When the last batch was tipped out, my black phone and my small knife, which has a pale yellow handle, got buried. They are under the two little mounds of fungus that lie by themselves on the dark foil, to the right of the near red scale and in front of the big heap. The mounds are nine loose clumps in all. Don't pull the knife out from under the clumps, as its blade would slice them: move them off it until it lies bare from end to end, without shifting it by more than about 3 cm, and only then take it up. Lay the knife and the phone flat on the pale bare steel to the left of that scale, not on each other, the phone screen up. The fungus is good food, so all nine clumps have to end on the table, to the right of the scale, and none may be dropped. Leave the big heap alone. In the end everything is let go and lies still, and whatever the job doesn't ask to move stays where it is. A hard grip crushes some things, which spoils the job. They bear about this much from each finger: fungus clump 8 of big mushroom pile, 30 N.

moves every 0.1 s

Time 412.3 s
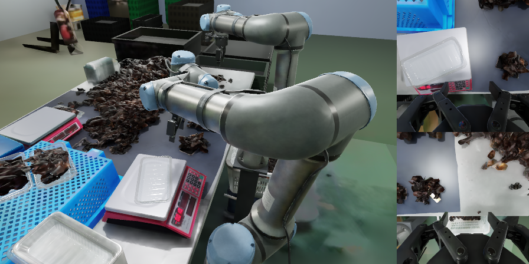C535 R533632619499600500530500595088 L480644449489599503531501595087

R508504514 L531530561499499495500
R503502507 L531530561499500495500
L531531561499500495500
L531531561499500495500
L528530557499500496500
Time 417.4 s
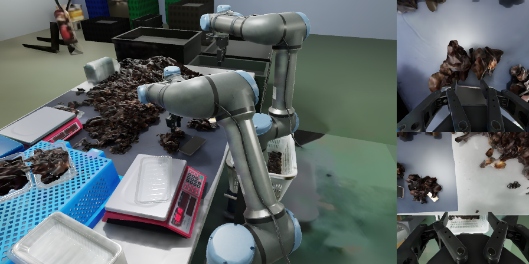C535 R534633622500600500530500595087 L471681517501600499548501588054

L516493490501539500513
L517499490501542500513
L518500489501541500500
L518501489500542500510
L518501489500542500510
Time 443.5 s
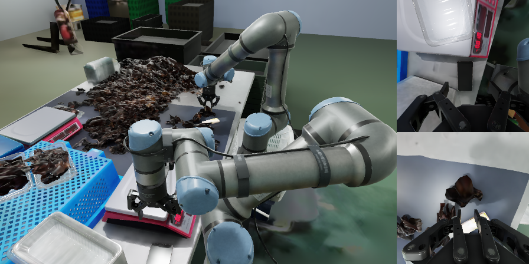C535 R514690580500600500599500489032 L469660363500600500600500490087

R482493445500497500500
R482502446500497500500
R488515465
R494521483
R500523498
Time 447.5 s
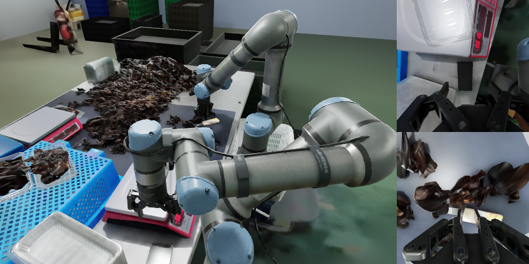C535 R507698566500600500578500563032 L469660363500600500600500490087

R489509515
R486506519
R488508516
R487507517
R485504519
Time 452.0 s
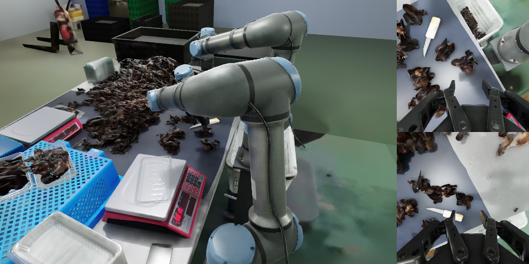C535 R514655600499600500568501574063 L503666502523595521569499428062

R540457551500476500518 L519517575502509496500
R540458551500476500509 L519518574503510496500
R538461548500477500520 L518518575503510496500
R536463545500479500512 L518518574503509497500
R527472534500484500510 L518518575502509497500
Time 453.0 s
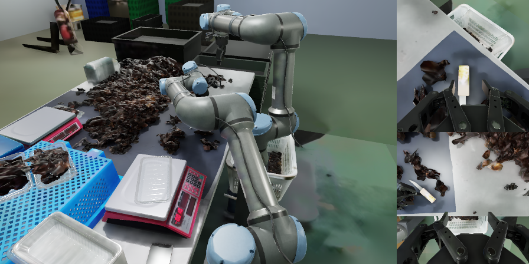C535 R534633626499600500530500595087 L519680566538590520547500412062

L504505516
L502503506
hold
hold
L500498501
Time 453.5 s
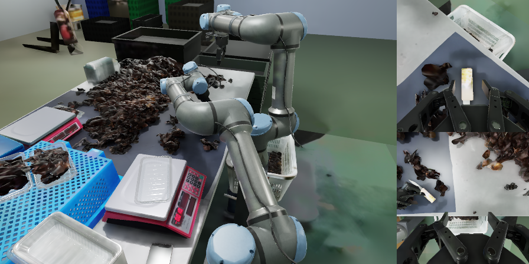C535 R534633626499600500530500595087 L519682568539590519545499411062

L500498501
hold
hold
hold
L506510502
L513520505
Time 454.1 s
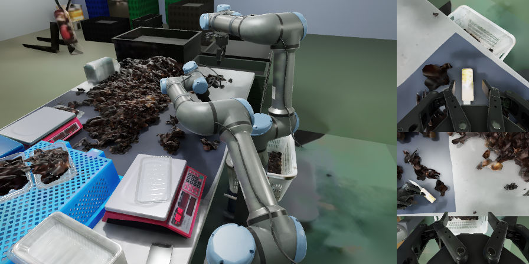C535 R534633626499600500530500595087 L520682569539590520545500411062

L514531505
L510536503
L504533501
L502529500
L501521499
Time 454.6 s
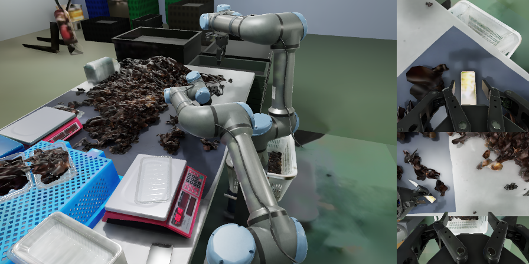C535 R534633626499600500530500595087 L524695570539590520545500411062

L500517499
L500511499
L500508500
L500505500500500500460
L501503500500500500460
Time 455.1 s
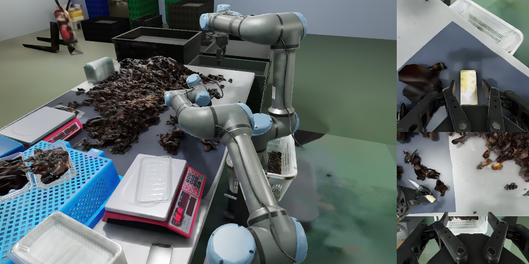C535 R534633626499600500530500595087 L524699570539590520545500411054

L501502500500500500460
L501501500500500500460
L501501500500500500463
L500501500500500500463
L500492500500500500463
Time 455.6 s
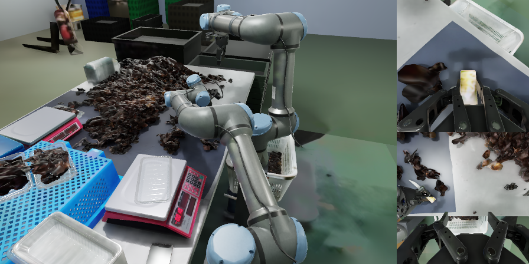C535 R534633626499600500530500595087 L524699570539590520545500411037

L500483500
L500471500
L499465501
L499469500
L499475501
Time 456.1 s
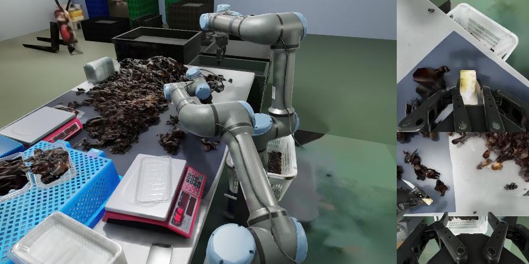C535 R534633626499600500530500595087 L524688570539590520545500411037

L499486500
L499492501
L499498500
L499498501
hold
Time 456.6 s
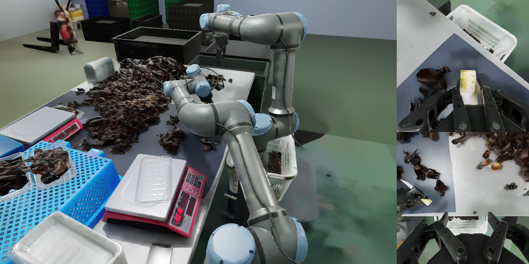C535 R534633626499600500530500595087 L524685570539590520545500411037

hold
hold
hold
L495496487500501500490
L491492475500502500490
L485485454500505500490
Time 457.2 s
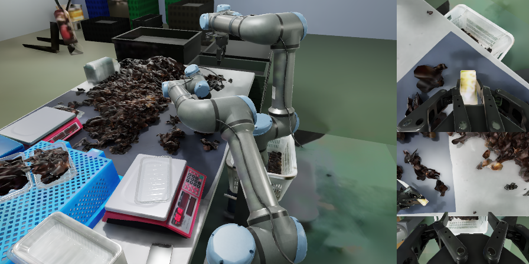C535 R534633626499600500530500595087 L522684564540590519544500410037

L481481444500507500490
L478478432500508500490
L477477431500507500490
L477477430500507500490
L476478430501508500490
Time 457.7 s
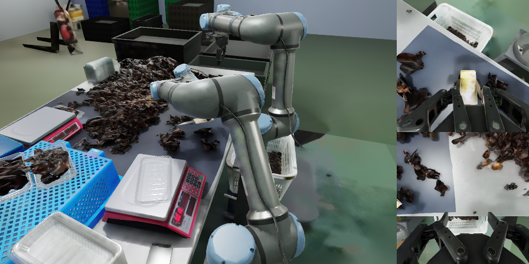C535 R534633626499600500530500595087 L511674533542590514533499406037

L476478430501508500490
L476478429500508500490
L477478429500508500490
L476479429500508500490
L476481429500508500490
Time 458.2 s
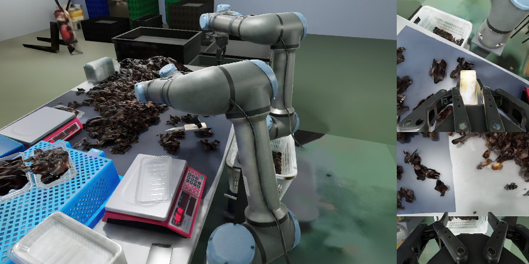C535 R534633626499600500530500595087 L500665501543590509520500402037

L475483429500508500490
L475487428500508500490
L474489428500509500490
L473492427500509500490
L473494427500510500490
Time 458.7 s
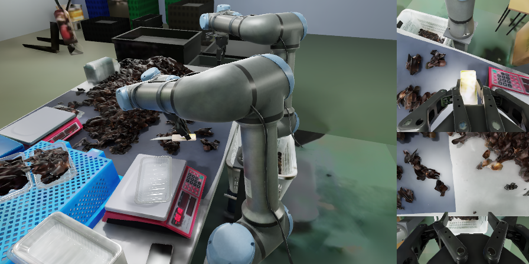C535 R534633626499600500530500595087 L488659468544590503506500400037

L473497427500510500490
L473499428500510501490
L472500428500510501490
L472500428500510500490
L472500427500510500490
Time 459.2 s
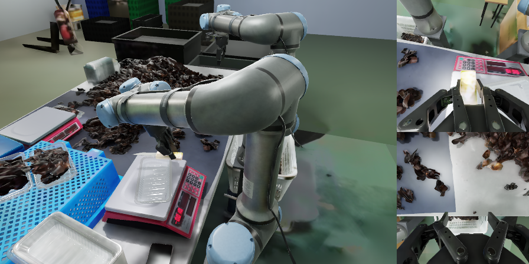C535 R534633626499600500530500595087 L475658434544590496490500401037

L472500427500510500490
L472500427500510500490
L472500427500510500490
L472501427500510500490
L472501428500510500490
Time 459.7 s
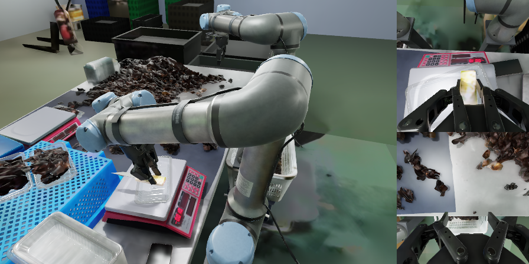C535 R534633626499600500530500595087 L462658401542590489474500403037

L472502428500507499490
L472502428500503500490
L473505429
L472506429
L479522445
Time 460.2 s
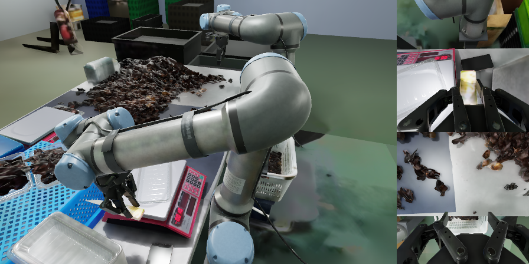C535 R534633626499600500530500595087 L449660368542590487470500405037

L485536460
L494551483
L498554492
L501557500
L501556500
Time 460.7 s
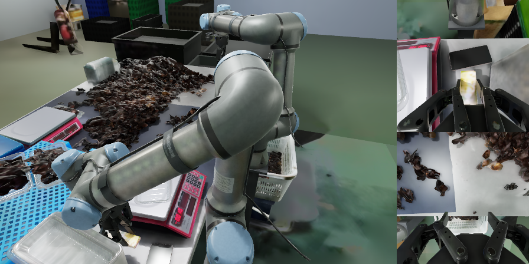C535 R534633626499600500530500595087 L446683361541590487470500405037

L501549500
L501541500
L501527500
L501520500
L501510500
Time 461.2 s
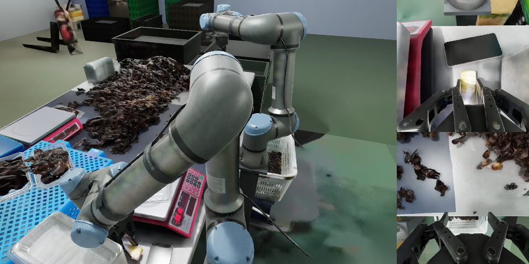C535 R534633626499600500530500595087 L446698361541590487470500405037

L501507500
L501502500500500499517
L502502500500500499517
L502501500500500500517
L501501500500500500513
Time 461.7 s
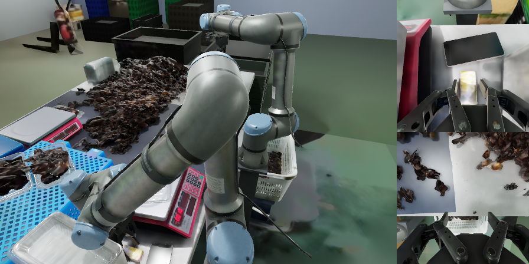C535 R534633626499600500530500595087 L447699361542590487470500405053

L500489500
L500477500
L499459500
L500449500
L499440500
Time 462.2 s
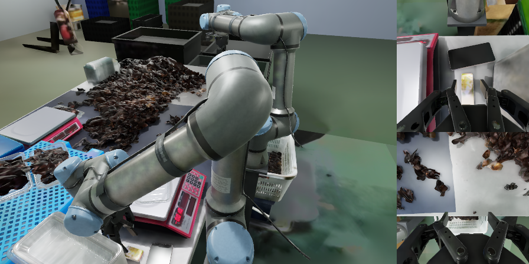C535 R534633626499600500530500595087 L447683361543590487470500405054

L499438500
L500437500
L501437500
L507437498499500501511
L511438496499500501511
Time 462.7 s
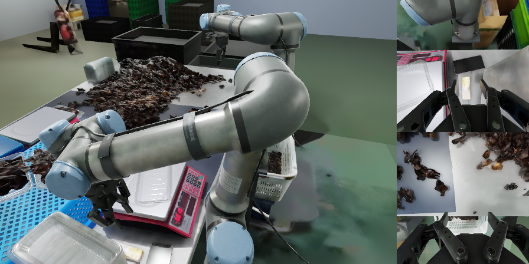C535 R534633626499600500530500595087 L448654361542590487470500405059

L518441494500500501525
L520443493500500500516
L519455494500500500522
L514465495500500500511
L507483497500500500507
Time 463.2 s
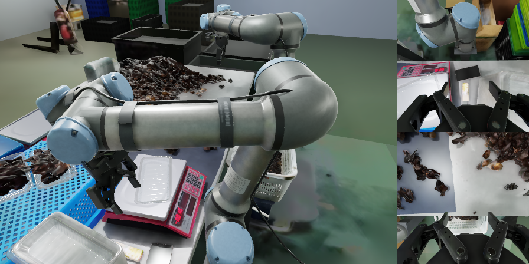C535 R534633626499600500530500595087 L456633359542590487470500405087

L502493499
L500500500
hold
hold
hold
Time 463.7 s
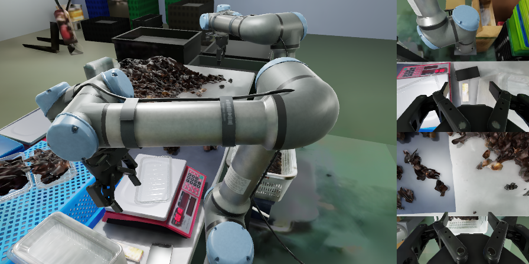C535 R534633626499600500530500595087 L456632358542590487470500405087

hold
hold
hold
hold
hold
